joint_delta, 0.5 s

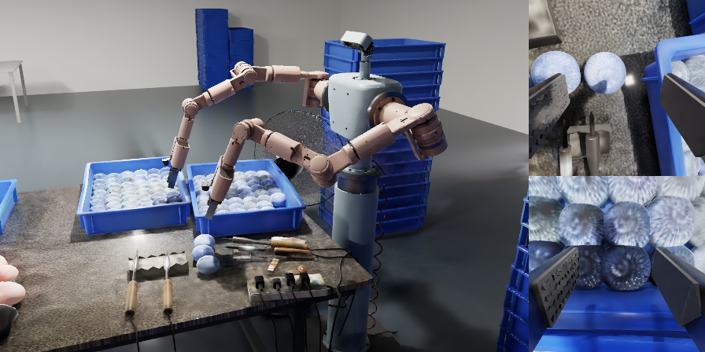R joints 4 89 82 29 10 47 0, 698 -332 131, 32 -1 -95, -10 -99 -2, 57. L joints -149 -102 143 -60 -36 82 -37, 626 66 164, 29 -28 -92, -31 -93 18, 73. Camera 986 1615 864, -32 -88 -34, -94 34 0

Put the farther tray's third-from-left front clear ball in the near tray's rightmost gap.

R510507494524497487498499 L503500502499502501496501
